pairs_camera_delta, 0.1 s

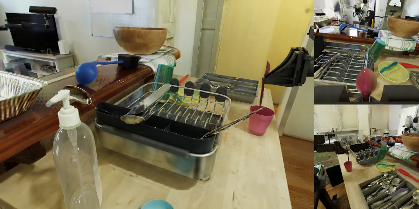R 342 -74 605, -92 -5 39, 36 -49 79, 13. Camera 380, 2 -90 -44

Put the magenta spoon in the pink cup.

position x=+3 y=+15 z=+7 rotation rx=-1.9 ry=+1.3 rz=-1.7 grip=-13
